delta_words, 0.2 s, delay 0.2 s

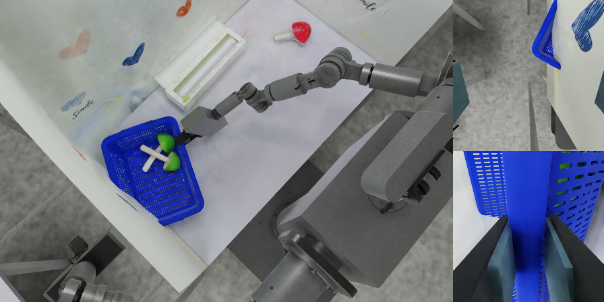R -152 1128 346, -76 49 -42, 46 87 17, 16. L -284 803 -7, -21 95 22, 70 -1 71, 82. Camera 1234, 0 96 27, 100 0 0

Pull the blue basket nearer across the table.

R right 65 up 3 away 37 ccw 12 tipleft 1 close 6 L right 0
